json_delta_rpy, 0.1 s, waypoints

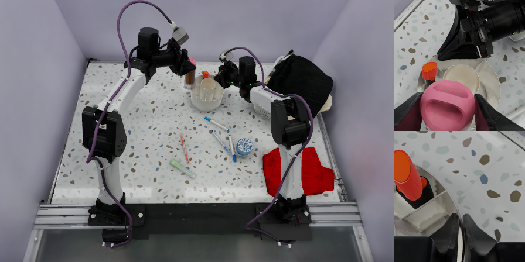R 581 -78 95, 68 64 -35, 69 -72 1, 6. L 510 38 257, 44 -85 -28, -87 -48 8, 41. Camera -149 42 945, 47 -3 -88, -1 -100 3

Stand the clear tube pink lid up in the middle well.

{"right": {"position": {"x": 0.2, "y": -0.3, "z": 0.0}, "rotation": {"roll": 0.2, "pitch": 0.0, "yaw": -0.1}, "grip": 0.00}, "left": {"position": {"x": 4.3, "y": -75.9, "z": 23.6}, "rotation": {"roll": -0.9, "pitch": -8.4, "yaw": -17.6}, "grip": 0.00}}
